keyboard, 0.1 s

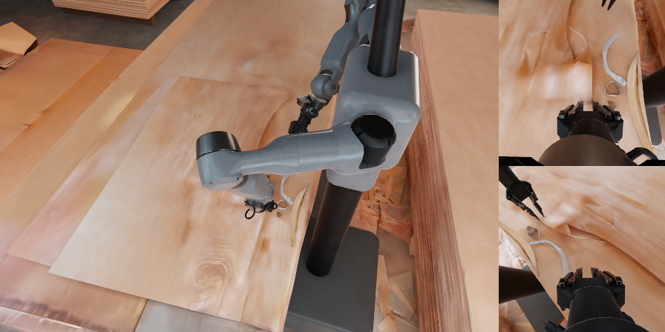R 170 1028 1024, -37 91 -20, -48 0 88, 25. L 50 1091 747, 8 91 41, 98 1 -21, 24. Camera 1106, 0 75 67, 100 0 0

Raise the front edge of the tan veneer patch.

L> f1 x16
